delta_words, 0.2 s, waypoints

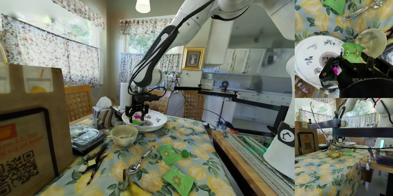R -43 272 580, 0 100 -1, -83 -1 -56, 76. Camera 370, 2 21 98, 100 -8 0

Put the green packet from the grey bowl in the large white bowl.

R right 32 up 21 away 24 tipaway 1 ccw 5 close 11
